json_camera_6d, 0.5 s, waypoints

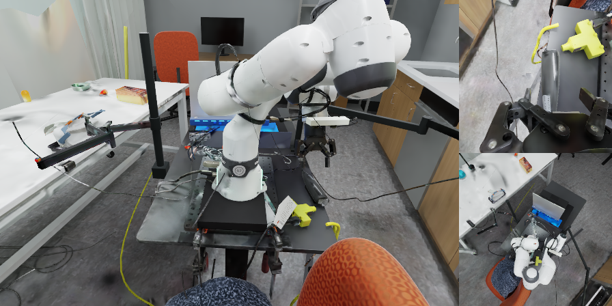R 312 55 968, 3 100 0, -99 3 -12, 88. Camera 563, 1 -88 -48
{"arm": {"position": [0.312, 0.055, 0.968], "rotation": [0.123, -0.005, -0.992, -0.992, 0.026, -0.123], "gripper": 0.088}}

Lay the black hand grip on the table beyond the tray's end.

{"arm": {"position": [0.312, 0.131, 0.970], "rotation": [0.114, -0.001, -0.993, -0.993, 0.017, -0.114], "gripper": 0.088}}
